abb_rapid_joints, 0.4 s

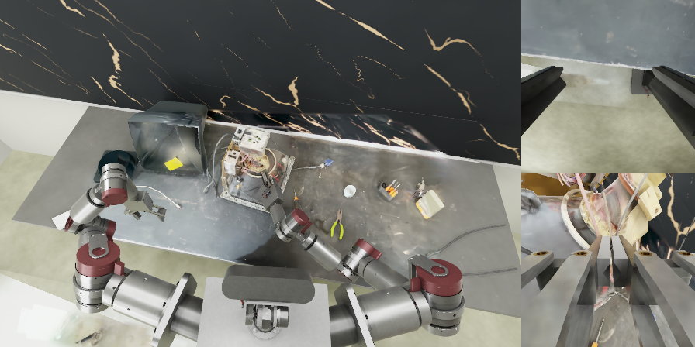R joints 140 -106 -124 -64 -27 60 4, 550 18 216, 89 22 -39, 44 -62 65, 2. L joints 36 47 -64 -114 -81 129 -69, 309 464 241, -2 0 -100, -1 -100 0, 82. Camera -101 10 1308, 52 2 -85, 6 -100 1
T_ROB_R: MoveAbsJ [140.0,-106.3,-124.0,-64.0,-27.0,60.3,3.8], vmax, fine, tool0;
T_ROB_R: g_MoveTo 2.1;
T_ROB_L: MoveAbsJ [36.3,47.1,-64.4,-114.3,-80.6,129.2,-69.2], vmax, fine, tool0;
T_ROB_L: g_MoveTo 82.4;

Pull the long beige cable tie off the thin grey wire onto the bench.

T_ROB_R: MoveAbsJ [140.2,-106.3,-123.7,-64.5,-26.8,60.8,3.2], vmax, fine, tool0;
T_ROB_R: g_MoveTo 0.0;
